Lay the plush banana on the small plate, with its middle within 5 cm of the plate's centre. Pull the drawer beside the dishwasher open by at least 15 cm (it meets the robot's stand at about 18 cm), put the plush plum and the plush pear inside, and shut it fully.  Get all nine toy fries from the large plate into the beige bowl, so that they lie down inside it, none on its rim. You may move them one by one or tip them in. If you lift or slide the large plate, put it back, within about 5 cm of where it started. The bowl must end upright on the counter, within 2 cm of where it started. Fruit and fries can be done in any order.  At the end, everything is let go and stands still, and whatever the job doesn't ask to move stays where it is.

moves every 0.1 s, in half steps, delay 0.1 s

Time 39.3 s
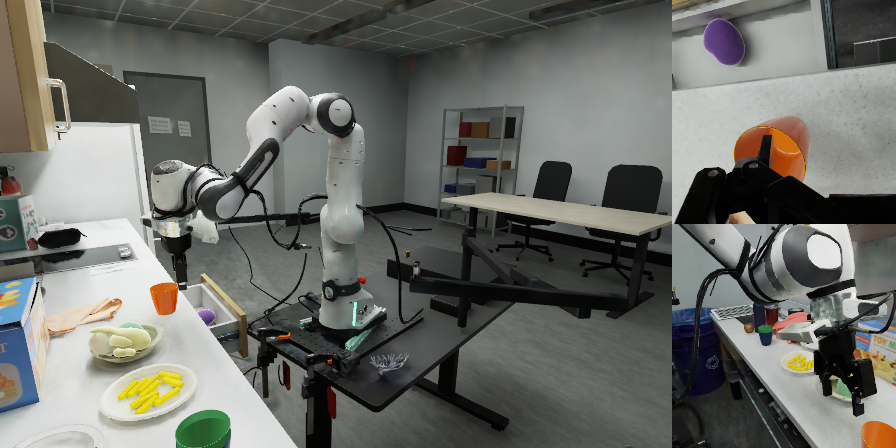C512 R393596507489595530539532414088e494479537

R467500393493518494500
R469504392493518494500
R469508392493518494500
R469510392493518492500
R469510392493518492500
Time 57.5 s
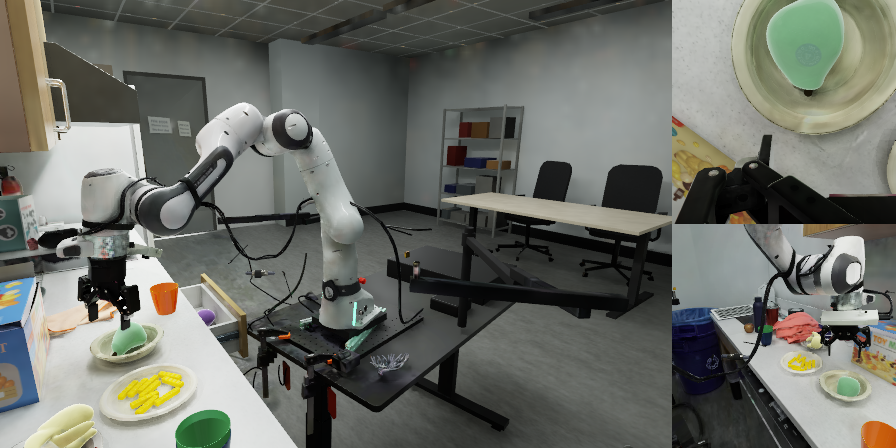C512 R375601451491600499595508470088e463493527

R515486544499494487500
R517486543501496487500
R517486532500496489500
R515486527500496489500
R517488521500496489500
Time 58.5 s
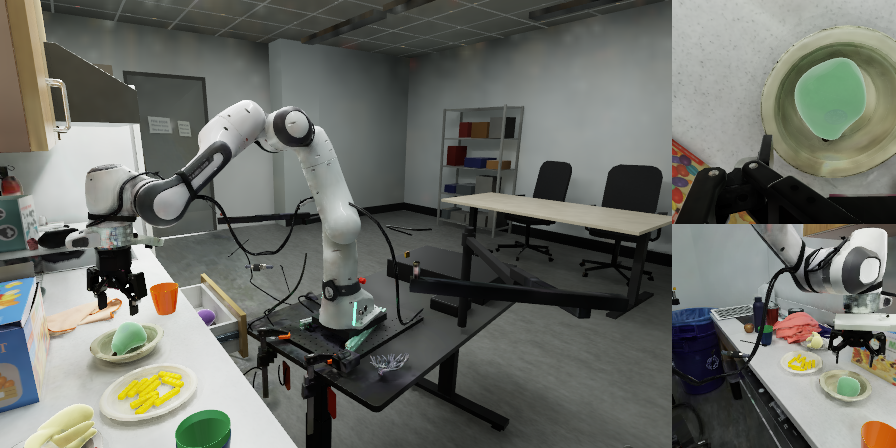C512 R372600465496600500596504473088e464490532

R516488513499498492500
R516488509499498492500
R516488502499498492500
R519490499499498492500
R518490497499498492500
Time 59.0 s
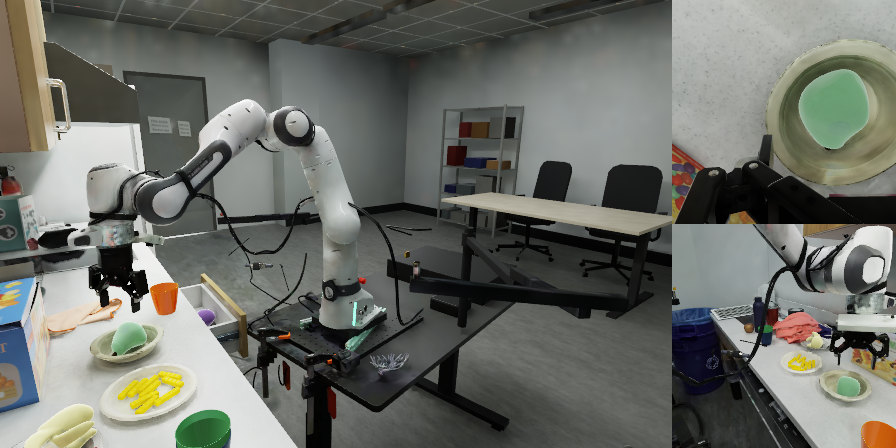C512 R372600467497600501596503473088e465490532

R518490495499498492500
R518490495500498494500
R513488495
R507490495
R503494497
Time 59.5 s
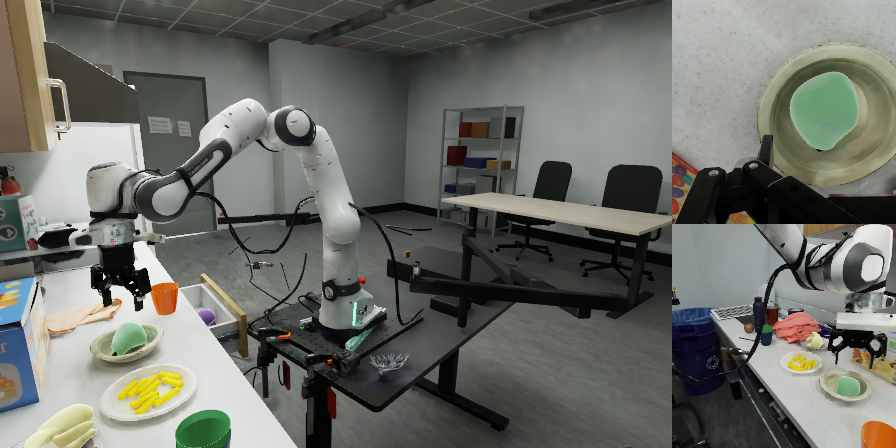C512 R374599467499600501597501474088e465490532

hold
R497502499
R496502500
R497502497
R497502497
R497502497
R497502497
R497502497
R497502497
R497502497
R499524496497500499492
R499546498499498498492
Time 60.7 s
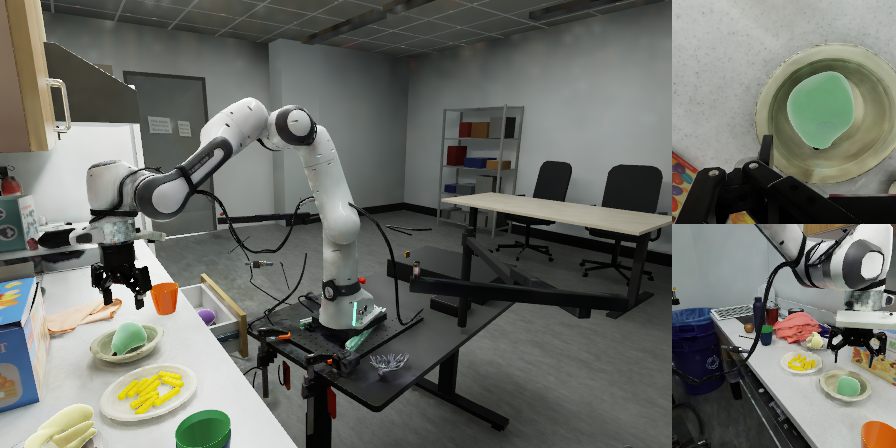C512 R375598467500600501597500474087e465490533

R499568498498498501493
R497578499
R494564500
R493558503500498506500
R491550505501500508500
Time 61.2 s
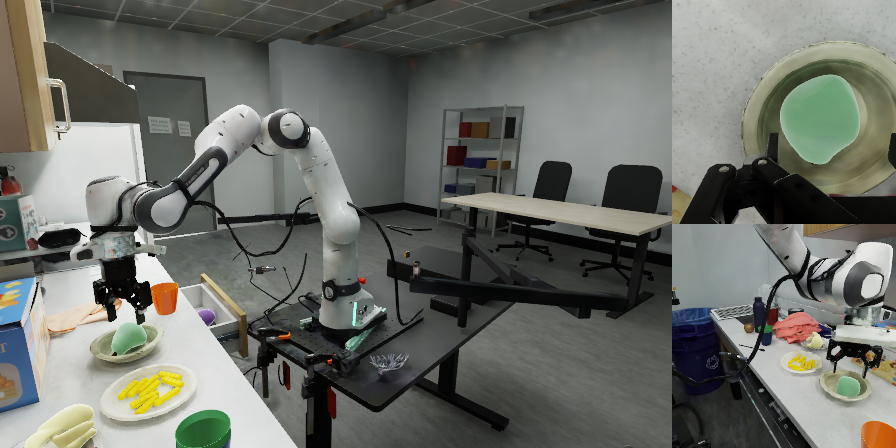C512 R376608466503600499597496475080e461493532

R491544505501500508500
R493538505503500507500
R495534504503500507500
R495530504502500510500
R493528503502502510500
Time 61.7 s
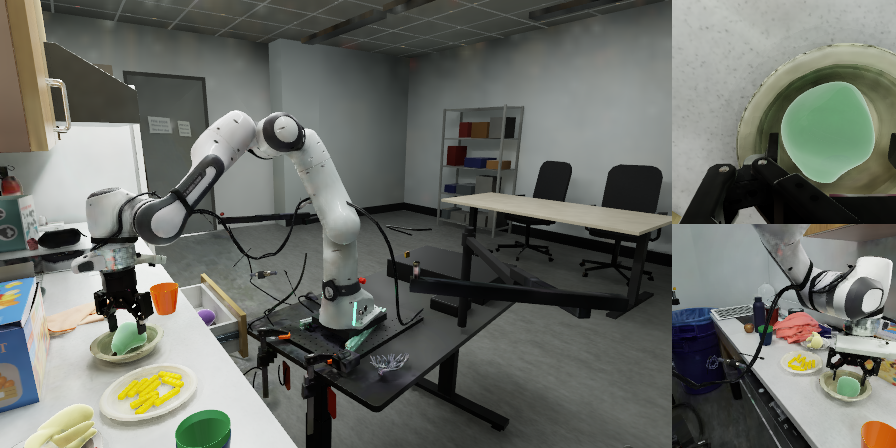C512 R376614467504600499597495476080e458495532

R493528505502502510500
R496524506504502509500
R496524506504502509500
R495522504504502509500
R495518504502504510500
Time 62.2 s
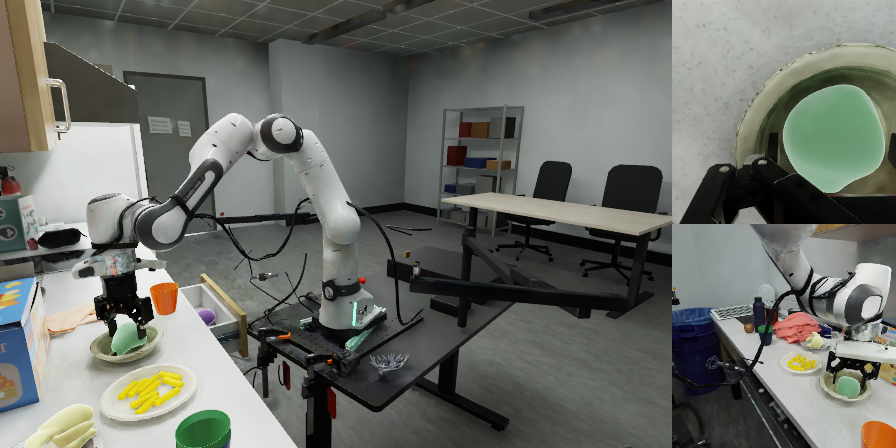C512 R375617467504600499597496477080e457496532

R495514504502504510500
R495510504502504510500
R498508505504504509500
R498508505504504509500
R500508504503504507500
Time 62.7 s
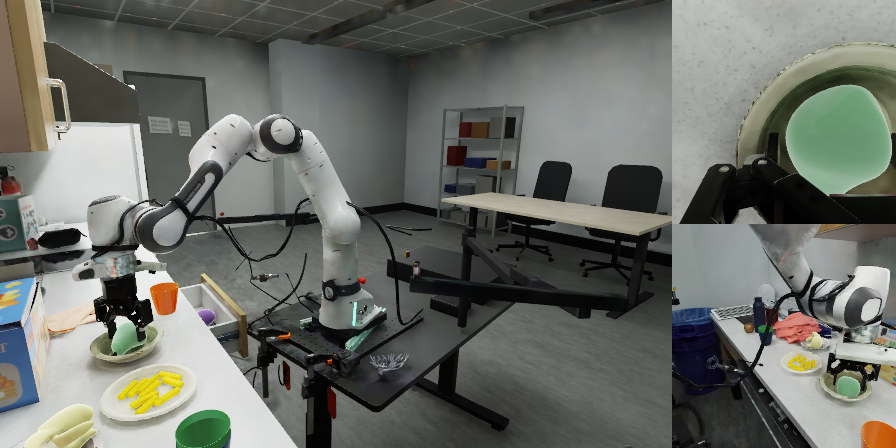C512 R375619467503600499597497476080e456496531

R501502504
R502498506
R500494506
R500492506
R501492504
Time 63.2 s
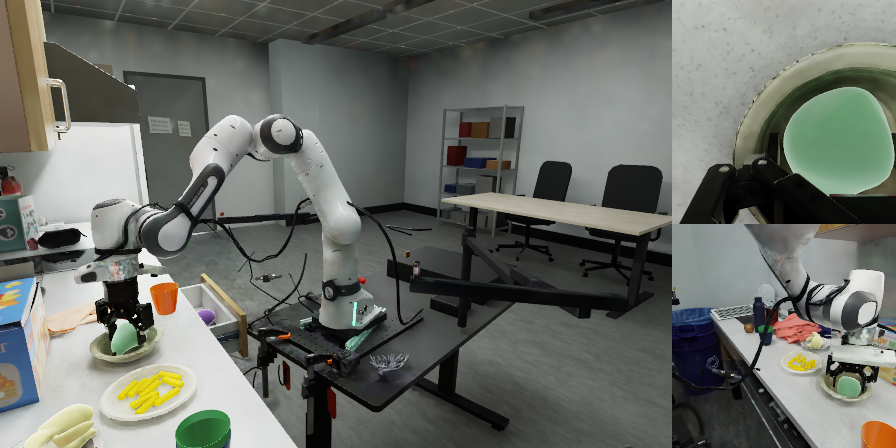C512 R375620467500600500597500475080e457496531

R501496502
hold
hold
hold
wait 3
R499502498499500498460
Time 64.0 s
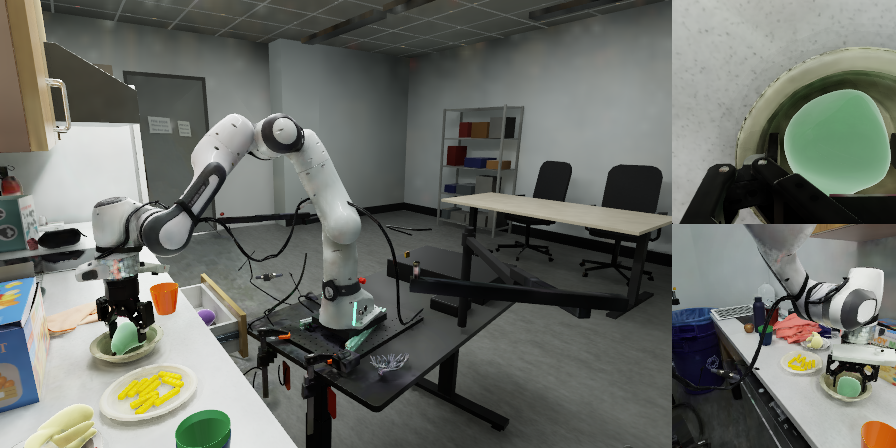C512 R375619467500600501597501475080e457495531

R499502498499500498460
R499502498499500498460
R499502498499500498460
R499502498499500498460
R499502498499500498460
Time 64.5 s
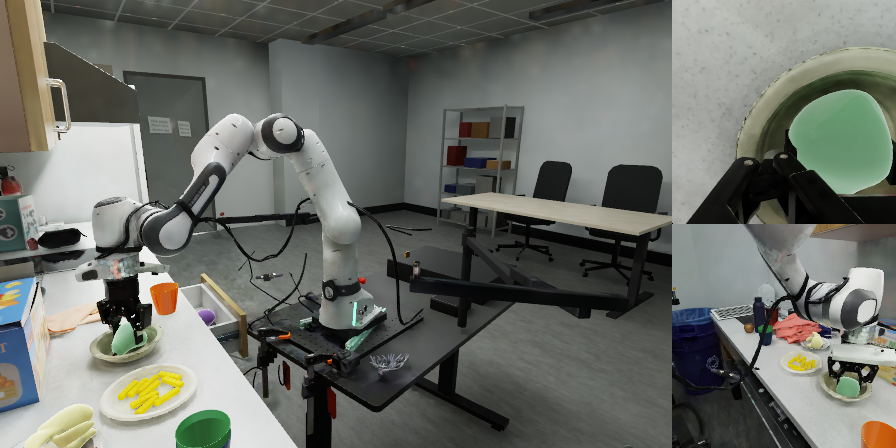C512 R375619467500600501597501475058e457496531

R499502498499500498460
R499502498499500498460
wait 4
R499470498
R499438498
R507406508500502500490
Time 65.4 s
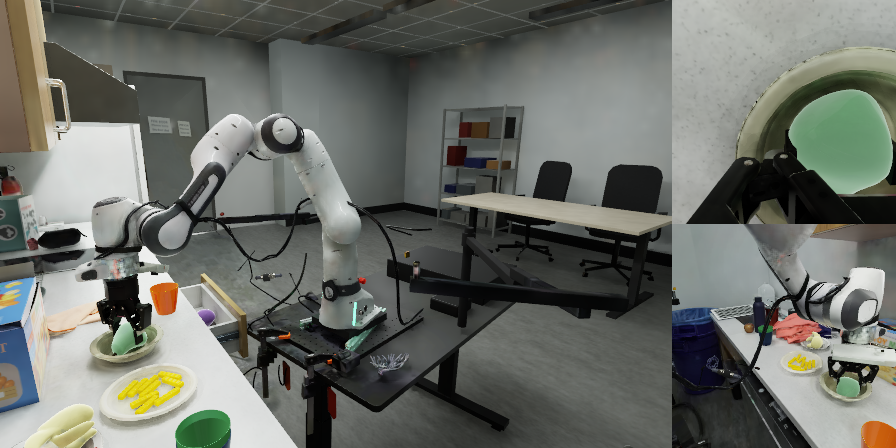C512 R375619467500600500596500474058e458495531

R519380521501502502490
R539398545501510502490
R556426566501518504490
R572464581503524503490
R580490591505526502490
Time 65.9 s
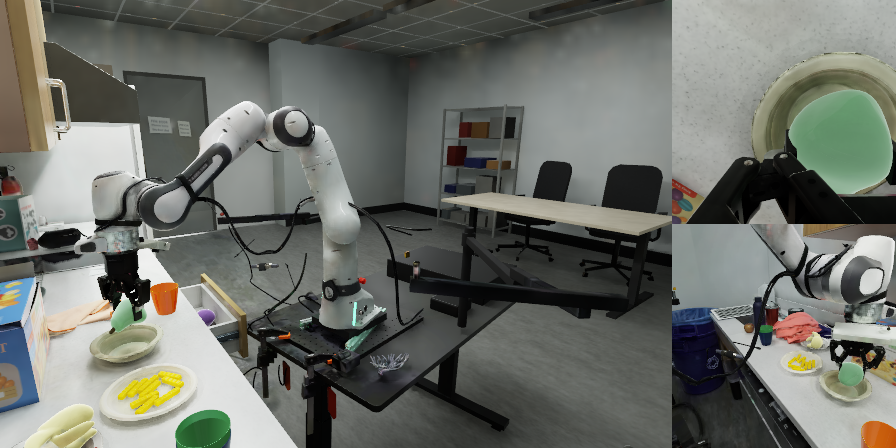C512 R375605469501600499595499468058e465490533

R580500591504530505490
R577500588503532507490
R573498590502532510490
R571496590502534512490
R568496594502534512490
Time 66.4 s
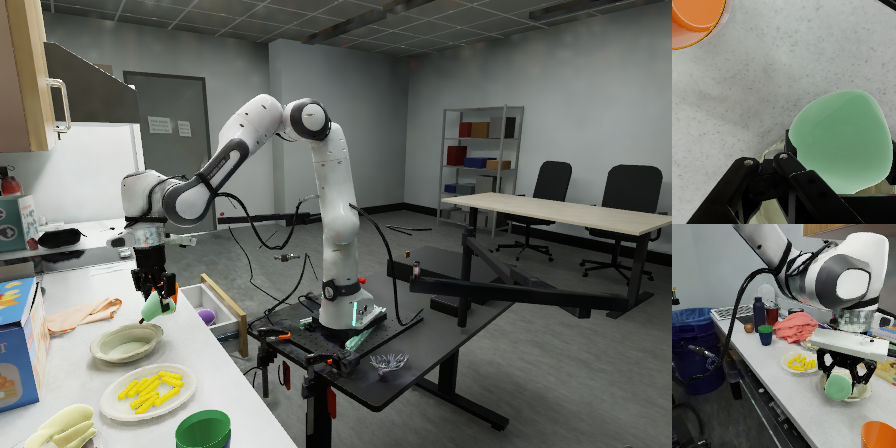C512 R388605484504600500587497451058e478483536

R565496595502534512490
R557498598502534512490
R552500600502536512490
R543502601504536511490
R539504601504536511490
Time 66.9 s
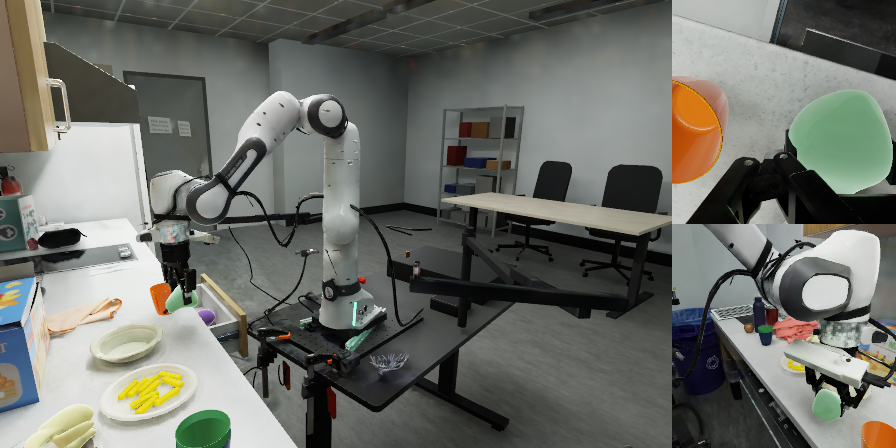C512 R398607500503600501576499435058e490479537

R530504600502536512490
R524506600502536512490
R515508601502534512490
R509508602502534512490
R504510599502534510490
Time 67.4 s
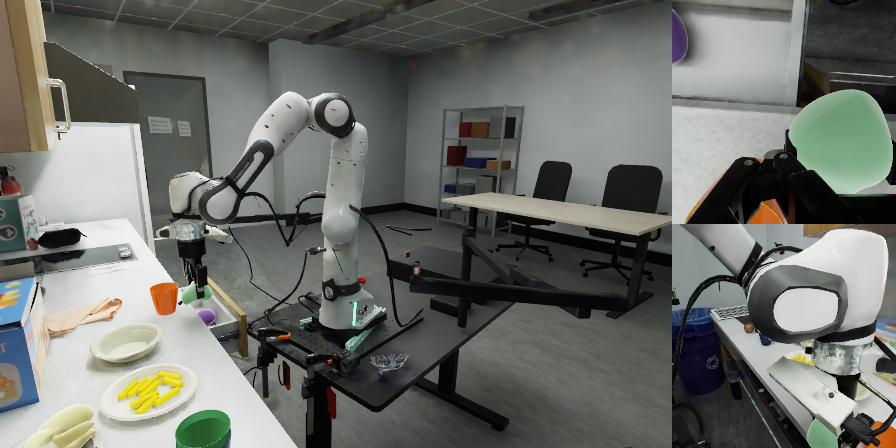C512 R401609517501600502561501420058e497478539

R500510599504534509490
R497512598504532509490
R495512598504532509490
R494522596505532509490
R492530595505534509490
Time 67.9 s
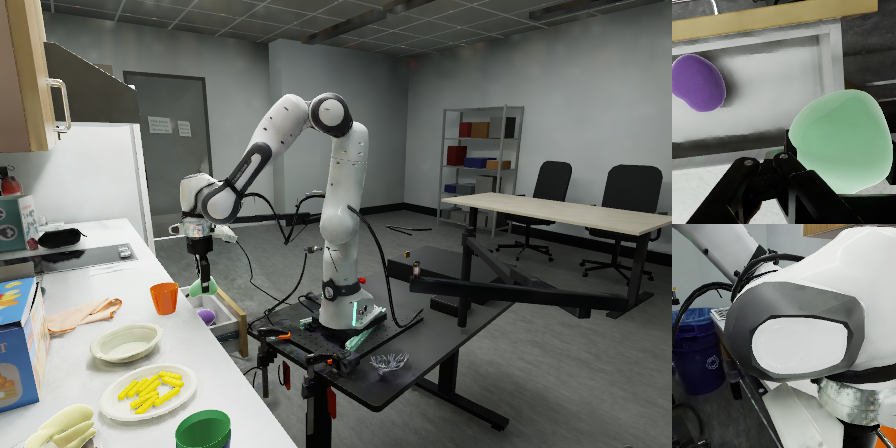C512 R400611533501600501545501411058e497478541

R491550583505528509490
R491564572505522507490
R494582552505512507490
R495592536504506505490
R495598521504504505490
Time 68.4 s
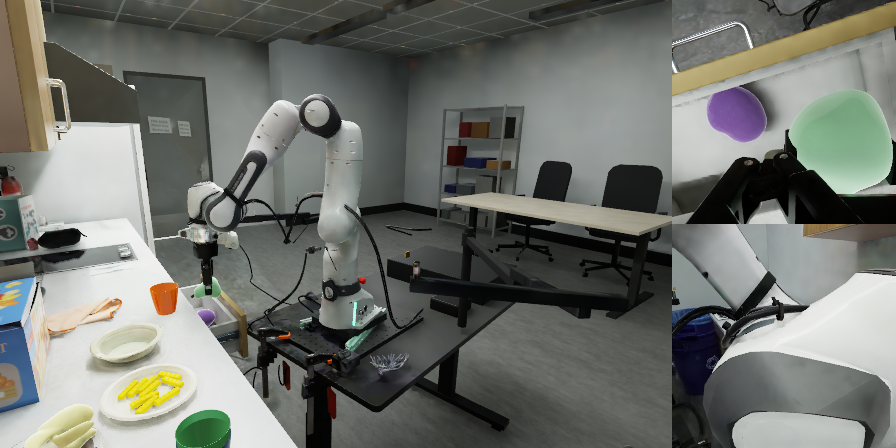C512 R399620548499600503529503404058e489479545

R496598512
R495598508
R494596507
R491592505
R488584502
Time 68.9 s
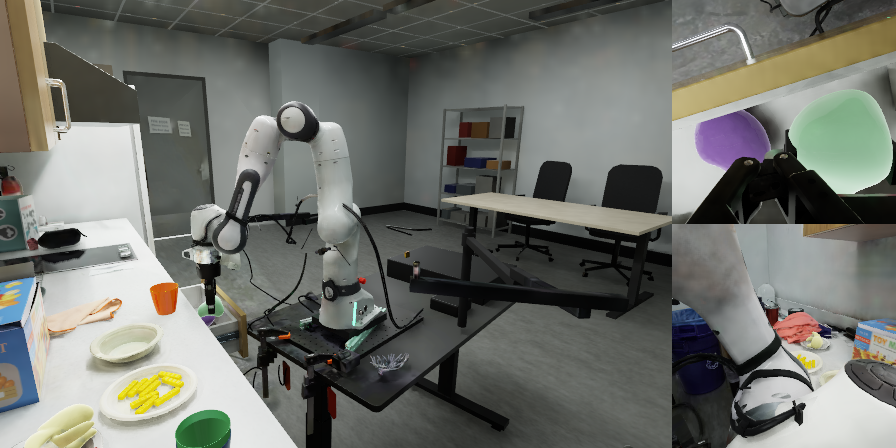C512 R399638551499600504528504404058e474484549

R485568499
R484556498
R484544498
R487536499
R489528498
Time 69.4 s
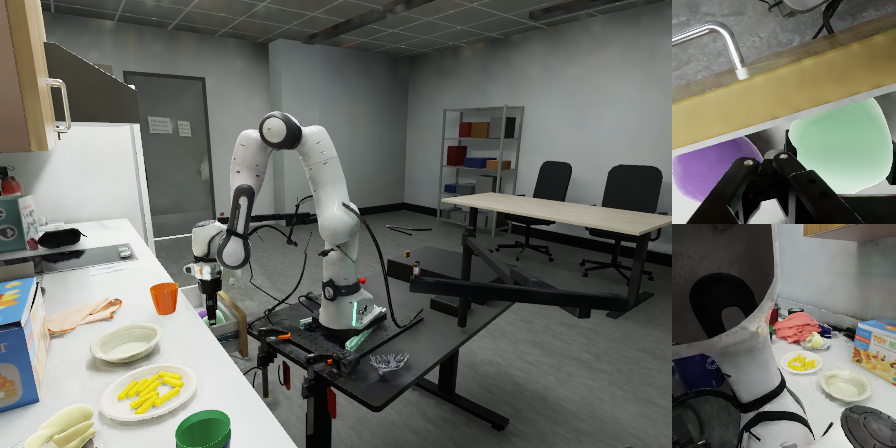C512 R399651551500600504527504404058e462491551

R489522498
R489520498
R490518497
R490518497
R490518495
